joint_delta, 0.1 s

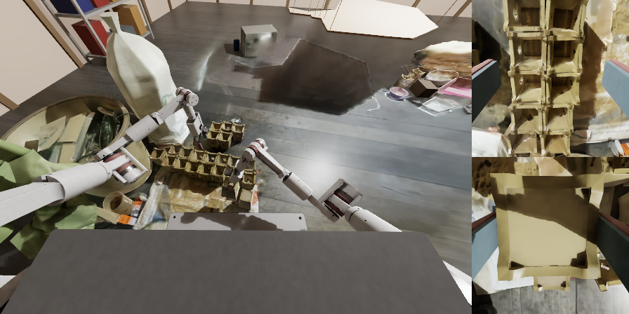R joints 135 -93 -139 -72 39 91 -25, 465 38 273, 6 26 -96, 97 -26 -1, 69. L joints -135 -86 139 -67 -40 94 57, 673 193 359, -3 -11 -99, -99 17 1, 77. Torso joints 109. Base. Camera 117 0 1046, 56 1 -83, 1 -100 0

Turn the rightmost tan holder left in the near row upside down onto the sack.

R491483471566481450486459 L500500500500500500500501 B500500500
